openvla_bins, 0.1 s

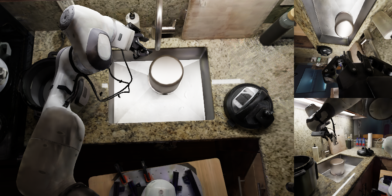R 2 -203 798, 62 1 79, -27 -94 23, 48. Camera 989, 0 -23 -97

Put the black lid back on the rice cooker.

129 133 133 127 126 126 140
